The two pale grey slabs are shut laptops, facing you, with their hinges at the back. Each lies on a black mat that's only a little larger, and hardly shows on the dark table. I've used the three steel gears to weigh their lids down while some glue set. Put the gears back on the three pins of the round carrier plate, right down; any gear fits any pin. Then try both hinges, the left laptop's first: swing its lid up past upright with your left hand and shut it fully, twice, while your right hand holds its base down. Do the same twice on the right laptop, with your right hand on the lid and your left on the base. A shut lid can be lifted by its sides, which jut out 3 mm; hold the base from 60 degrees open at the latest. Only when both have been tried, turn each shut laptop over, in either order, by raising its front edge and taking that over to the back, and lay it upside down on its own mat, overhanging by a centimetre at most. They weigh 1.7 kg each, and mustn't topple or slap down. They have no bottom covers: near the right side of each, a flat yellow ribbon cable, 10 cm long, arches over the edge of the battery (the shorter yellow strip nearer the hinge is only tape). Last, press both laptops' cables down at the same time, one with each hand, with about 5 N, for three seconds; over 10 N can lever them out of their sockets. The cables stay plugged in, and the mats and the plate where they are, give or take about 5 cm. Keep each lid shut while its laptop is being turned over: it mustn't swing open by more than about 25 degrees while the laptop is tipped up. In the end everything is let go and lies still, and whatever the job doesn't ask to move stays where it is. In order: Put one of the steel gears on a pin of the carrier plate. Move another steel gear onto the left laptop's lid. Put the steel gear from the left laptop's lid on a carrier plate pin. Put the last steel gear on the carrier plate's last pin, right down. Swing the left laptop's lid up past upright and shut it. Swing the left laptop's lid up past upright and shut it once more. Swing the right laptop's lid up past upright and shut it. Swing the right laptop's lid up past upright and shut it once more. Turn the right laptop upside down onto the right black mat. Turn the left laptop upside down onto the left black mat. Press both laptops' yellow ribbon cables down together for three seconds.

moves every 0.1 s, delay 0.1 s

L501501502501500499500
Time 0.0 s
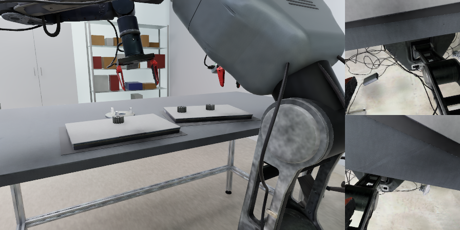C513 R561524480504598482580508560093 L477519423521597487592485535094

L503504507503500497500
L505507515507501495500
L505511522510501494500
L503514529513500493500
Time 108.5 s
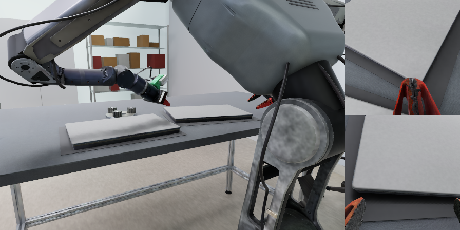C513 R597549513414550501485471595076 L497543477563552558568500427000

R494513504
R493514501
R493515499
R493516498
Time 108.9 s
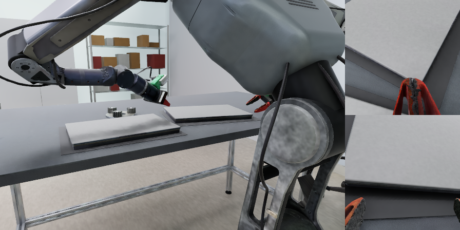C513 R595554515413550501485471594076 L497543477563552558568500427000

R494512497
R494506497
R495503498
R491501497
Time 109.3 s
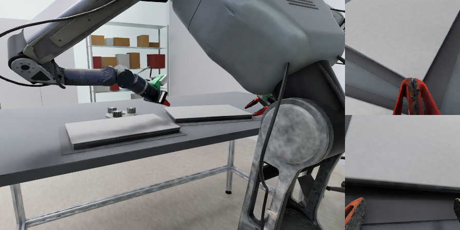C513 R594557514413550501485471594076 L497543477563552558568500427000

R486499495500499502500
R484498495
R487498496
R492496498
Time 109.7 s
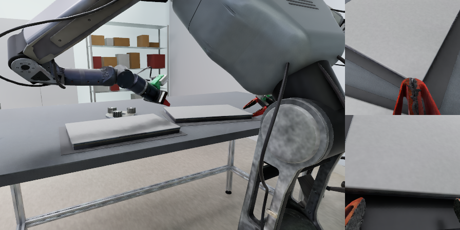C513 R592558513413549501484471594076 L497543477563552558568500427000

R492489499499499503500
R491482500499499505500
R492474502500500504500
R493468502500500503500
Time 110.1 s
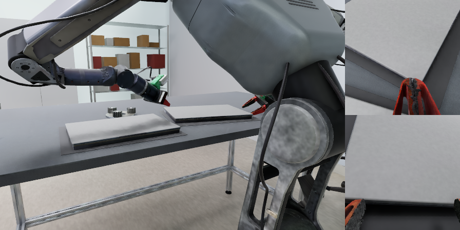C513 R590556513413549500484471594076 L497543477563552558568500427000

R493465503500500504500
R493470503500499504500
R493479503500499504500
R493485502500500504500
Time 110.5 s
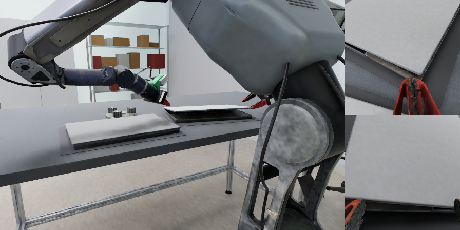C513 R590548514413549500484472595076 L497543477563552558568500427000

R495494502500500502500
R496501504501501500500
R497506505501501498500
R494508504
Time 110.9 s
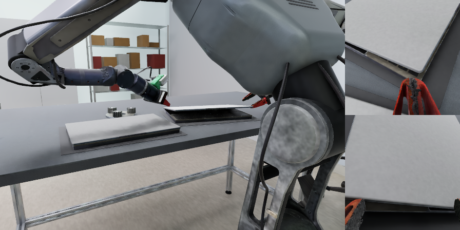C513 R590548514413549501484471594077 L497543477563552558568500427000

R489507501
R490502500
R493499500
R494485502500500502500
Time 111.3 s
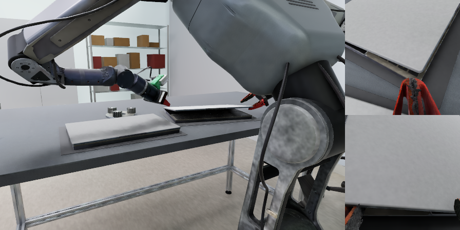C513 R588550515413550501484471594077 L497543477563552558568500427000

R493472503499499503500
R495465507499499502491
R494460510499500503491
R493460513499500503488
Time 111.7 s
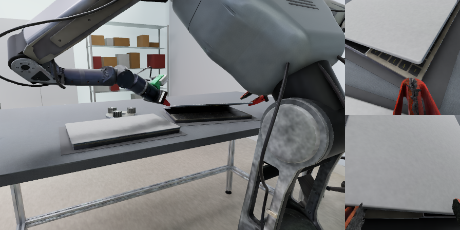C513 R588544515414551499484474595072 L497543477563552558568500427000

R493461517500500502491
R493472514502500503495
R494482511503501503500
R495491507
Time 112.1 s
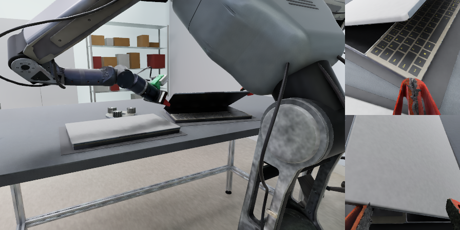C513 R588535518414551498483475595063 L497543477563552558568500427000

R494492505
R494493505
R494493505
R495494504
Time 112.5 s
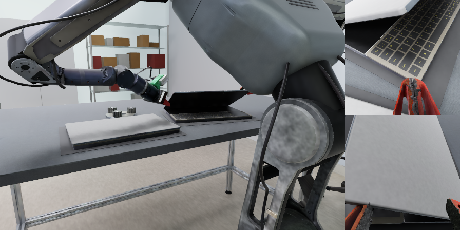C513 R588534519414550498483475595063 L497543477563552558568500427000

R496495504
R496495504
R496497503
R496497502
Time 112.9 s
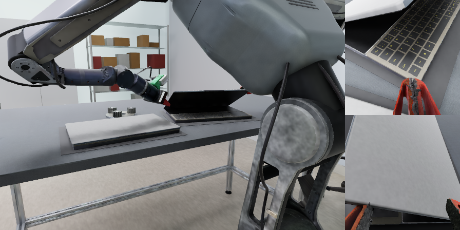C513 R588533519414550499484474595063 L497543477563552558568500427000

R496497502
R496496503500500501495 L502505501
R496494504500500501495 L504511503
R496493505 L507514504
R496493506 L507516504
R496494506 L507516503500499500500
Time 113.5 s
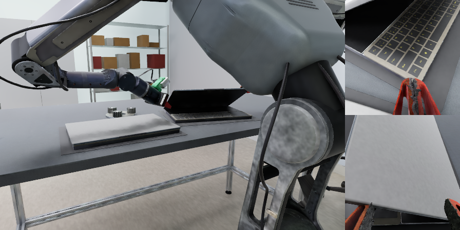C513 R587532520413550498484475595060 L499546478562552558568500427000

R496494506 L506516504
R496494506500501501500 L506516503
R496495505 L505512503
R496494505500501500495 L507510504
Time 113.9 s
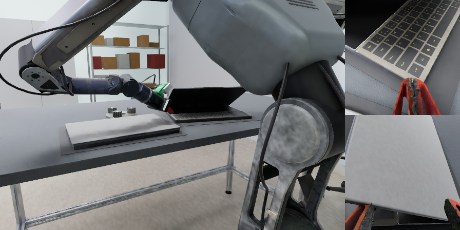C513 R587531521413550498484475596060 L501552479562552559569500428000

R496493506500500500495 L509509506
R496492507 L512510508
R496492508 L512510508
R496494507 L510509506
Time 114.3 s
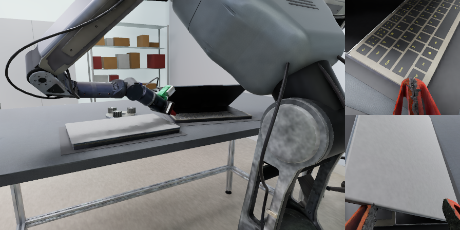C513 R587529522414550498484476596057 L504554482562552559569500427000

R496491509500501501495 L505511504
R495489511499501501495 L502515503499499501500
R494487513500500501490 L498514501498498502500
R494486514500500501492 L497511498498498502500
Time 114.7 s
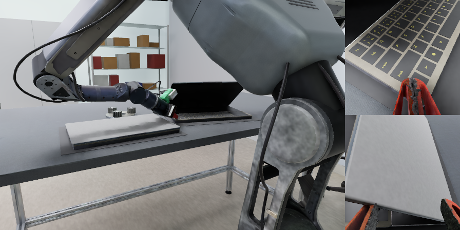C513 R587526524414550497484478596052 L506558483562552559569500428000

R494486516501501501495 L493514497497498502500
R494487516 L492515496496498503500
R494489516501501500486 L493515496496498503500
R494490517500501500486 L493515496496498503500
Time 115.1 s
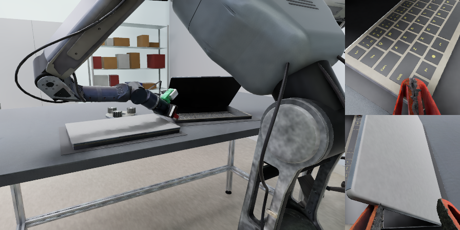C513 R586522527414550497484480597044 L506558484562552559569501428000

R494490519501501500492 L493514496496498503500
R493491521 L493514496496498502500
R494491521 L493514496496498502500
R494492521502501500500 L493514496496498503500
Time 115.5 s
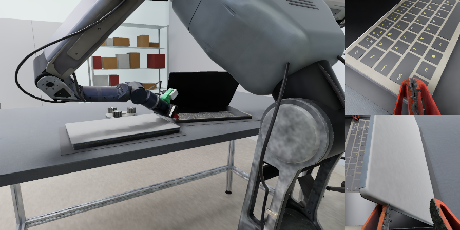C513 R585518531414550496484482597035 L506558484562552559569501428000

R494492521 L493514496496498503500
R495494517501501500500 L493514497496498502500
R495495518501501500492 L493514496496498502500
R495496519500501500492 L493514496496498503500
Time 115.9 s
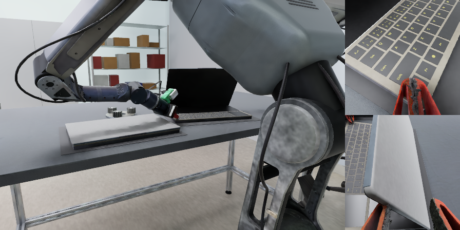C513 R583515536414550495484483597033 L506558484562552559569500428000

R495496522500502500495 L493514496496498503500
R495497523 L493514496496498503500
R495498523501501499500 L493514497496498503500
R495499522 L493514496496498502500
